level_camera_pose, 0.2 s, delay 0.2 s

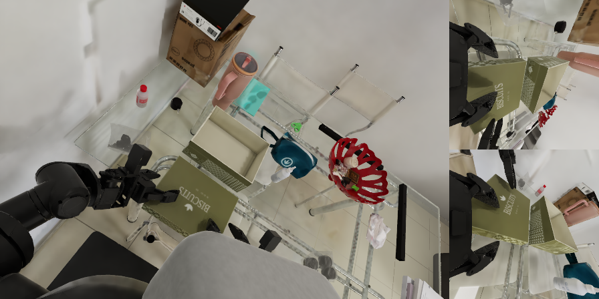R 292 818 144, -26 60 75, 90 44 -4, 92. L 118 813 252, 73 60 34, 65 -44 -62, 92. Camera 853, 32 84 43, 93 -36 0
R573705286474560575590544496092 L530703313573560534565456438092

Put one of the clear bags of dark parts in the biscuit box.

R573700285474560575590544496092 L529699312573560534565456439092
